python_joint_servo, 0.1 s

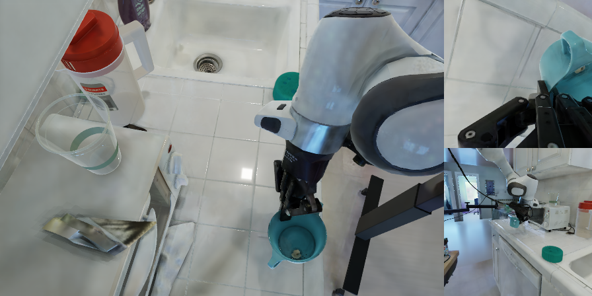R joints 31 31 -1 -106 43 140 -43, 542 396 301, -9 45 -89, -62 68 41, 5. Camera 589 570 824, 20 -42 -89, -90 -43 0
arm.servo_j([0.535, 0.548, -0.014, -1.856, 0.749, 2.435, -0.754])
arm.gripper.move(0.005)

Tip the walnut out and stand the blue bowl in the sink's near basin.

arm.servo_j([0.503, 0.608, -0.010, -1.776, 0.844, 2.364, -0.586])
arm.gripper.move(0.000)
